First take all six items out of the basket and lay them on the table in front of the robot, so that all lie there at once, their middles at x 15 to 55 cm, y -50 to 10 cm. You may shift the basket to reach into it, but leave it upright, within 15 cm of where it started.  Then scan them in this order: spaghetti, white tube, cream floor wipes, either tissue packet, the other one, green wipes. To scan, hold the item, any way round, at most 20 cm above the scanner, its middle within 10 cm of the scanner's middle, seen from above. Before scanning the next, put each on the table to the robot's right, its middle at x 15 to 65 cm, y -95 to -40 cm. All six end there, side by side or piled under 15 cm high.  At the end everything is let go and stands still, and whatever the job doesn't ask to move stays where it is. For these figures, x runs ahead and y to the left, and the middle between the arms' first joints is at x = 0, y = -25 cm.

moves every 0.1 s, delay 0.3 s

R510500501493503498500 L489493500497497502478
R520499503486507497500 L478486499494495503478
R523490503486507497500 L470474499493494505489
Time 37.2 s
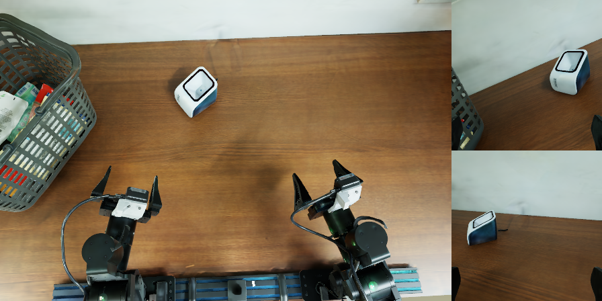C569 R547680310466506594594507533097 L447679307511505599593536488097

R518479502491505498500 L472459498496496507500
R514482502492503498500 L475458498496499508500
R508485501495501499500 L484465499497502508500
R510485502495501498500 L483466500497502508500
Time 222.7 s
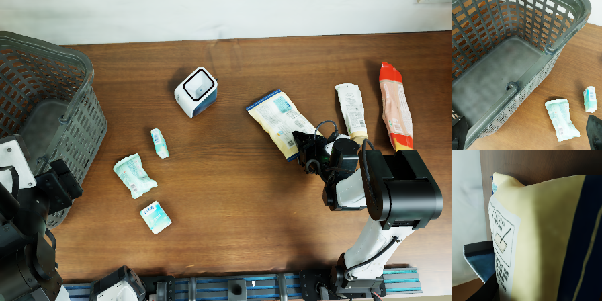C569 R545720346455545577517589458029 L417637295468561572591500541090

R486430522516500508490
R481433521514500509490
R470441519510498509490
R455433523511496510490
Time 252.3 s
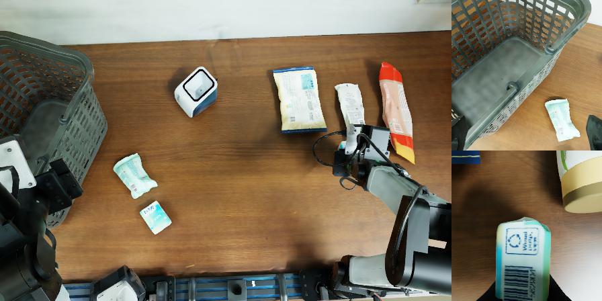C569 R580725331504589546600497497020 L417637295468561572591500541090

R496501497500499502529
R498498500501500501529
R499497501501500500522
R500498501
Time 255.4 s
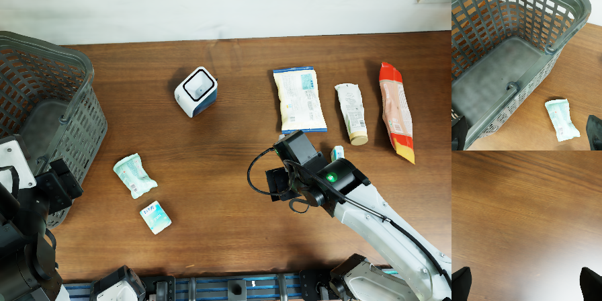C569 R530693307491594533596499529080 L417637295468561572591500541090

R460494495500500499500
R459495495500499499500
R458496495501499499500
R458497494501499499500
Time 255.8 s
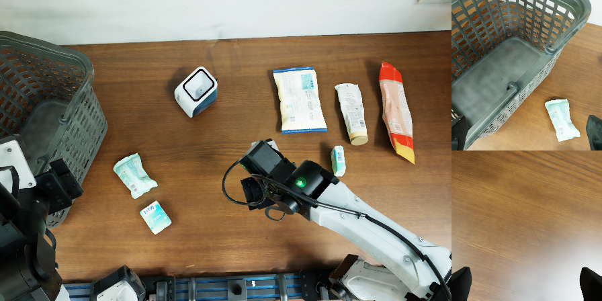C569 R518693303490595530594498535080 L417637295468561572591500541090

R457498494500498498500
R457498494500498499500
R456499494500498499500
R456501493500498499500
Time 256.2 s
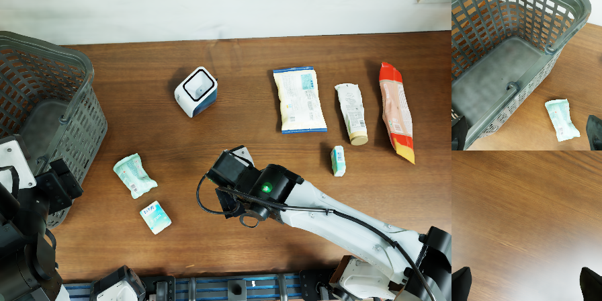C569 R505694298490596527591498541080 L417637295468561572591500541090

R456502493500497499500
R456504492500497499500
R455504491500496499500
R455505491499496499500
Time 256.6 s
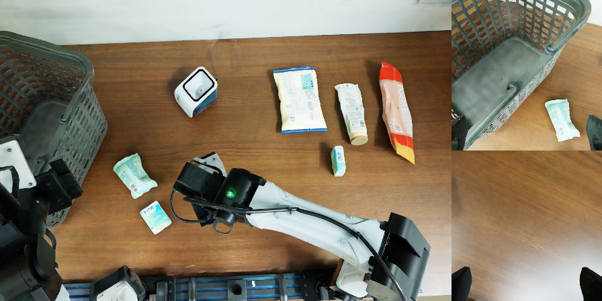C569 R489695294489596524588498547080 L417637295468561572591500541090

R455508491499496499500
R455510491499496500500
R455512489498496500500
R456516490498496499500
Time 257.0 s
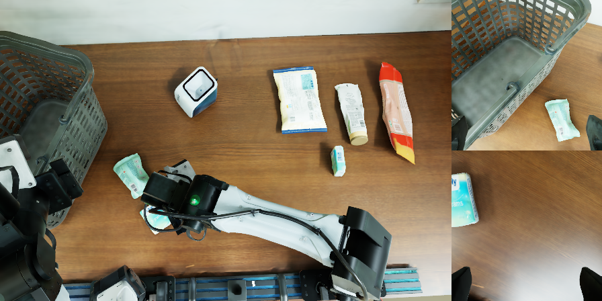C569 R477696292489597523585498552080 L417637295468561572591500541090

R459519492498497499500
R465520493498497499500
R471518494
R479517497
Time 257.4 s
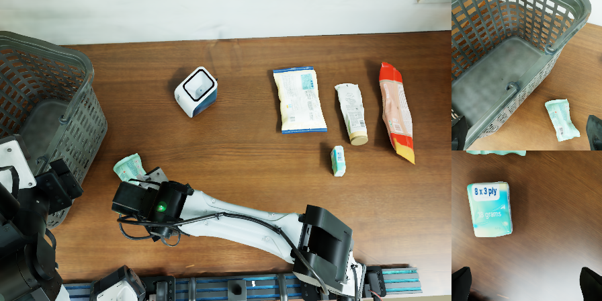C569 R464701288488597520582499557080 L417637295468561572591500541090

R486517499
R489517501
R490516501500500500500
R493517501
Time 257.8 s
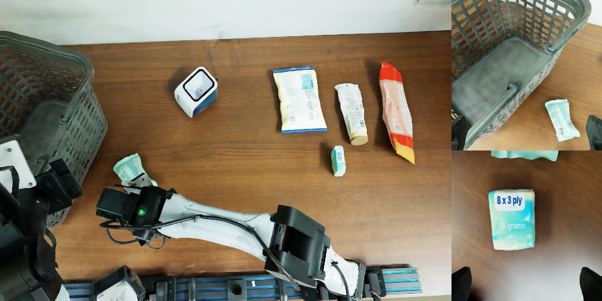C569 R458706287488598518581499559080 L417637295468561572591500541090

R494518501
R495518501
R496520501
R498519501
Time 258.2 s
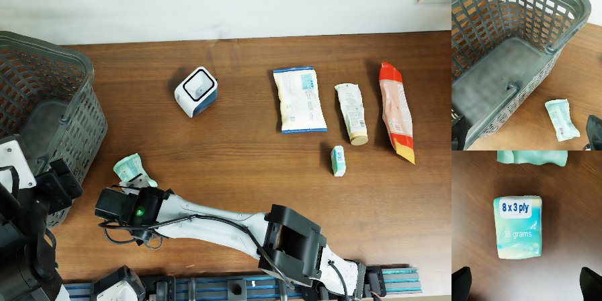C569 R456708288486597518581501559080 L417637295468561572591500541090

R499516501
R500514500500500497500
R501514500500500497500
R501514500500500497500
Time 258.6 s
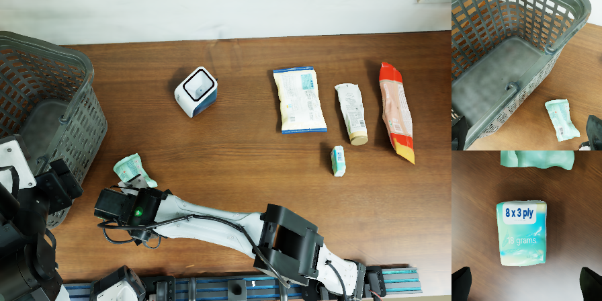C569 R455710288485597518581501559080 L417637295468561572591500541090

R501514500500500497500
R502513500500500497500
R501508500
R501503500
hold
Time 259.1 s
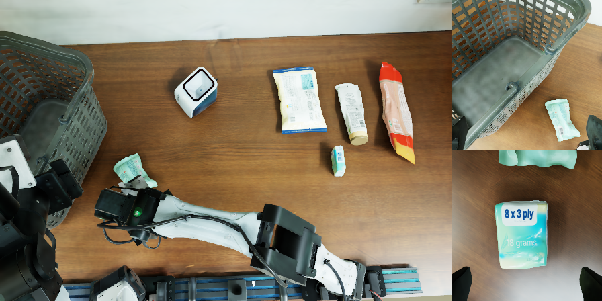C569 R455713288487598518581500559080 L417637295468561572591500541090

hold
R497512502501498500500
R495522504501496500500
R497528504500496498500
R500527503500496497500
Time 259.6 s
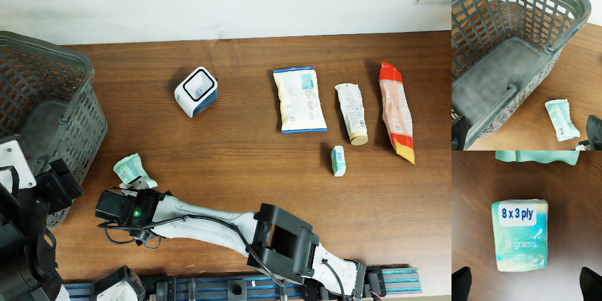C569 R453715288486597518581501559080 L417637295468561572591500541090

R498520503500496498500
R499511502500497499500
R499508503
R499508503
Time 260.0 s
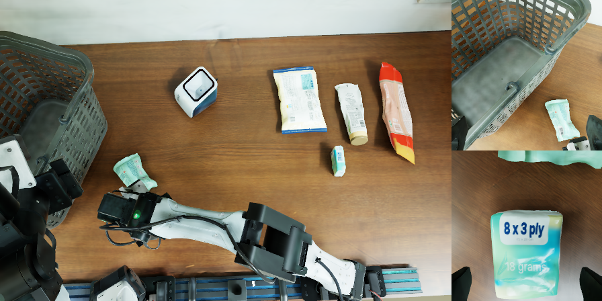C569 R452723289487598518578499562080 L417637295468561572591500541090

R500510503
R501511502
R501511503
R500510503
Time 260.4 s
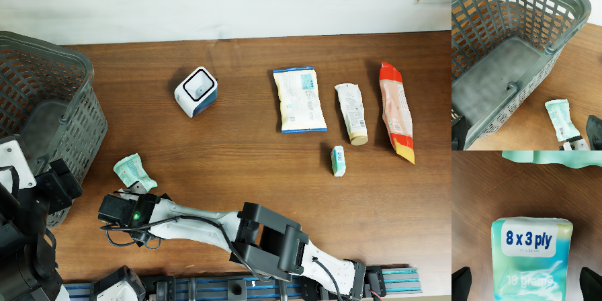C569 R452726289487597518577499563080 L417637295468561572591500541090

R501508504
R502505503
R502502503
R501501503
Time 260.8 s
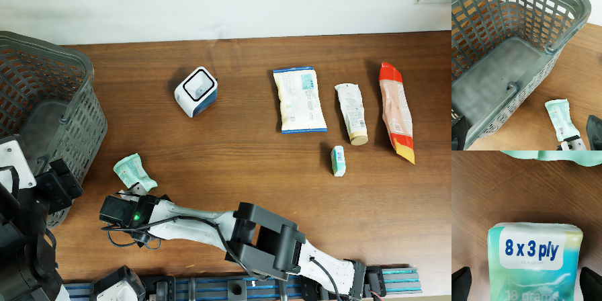C569 R451728289487597518577499564080 L417637295468561572591500541090

R501501503
R501501503
R501501503
R501501503499501500460
R500500502499500500460
R500500500499500500460
